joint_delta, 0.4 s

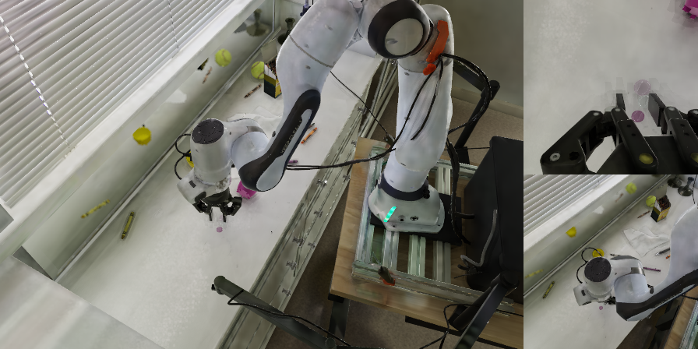R joints -9 16 34 -132 -18 146 -60, 473 231 28, 2 0 -100, -99 -17 -2, 35. Camera 196 800 1004, 16 -60 -78, -96 -27 1

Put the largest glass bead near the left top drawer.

R478500507477498514400501
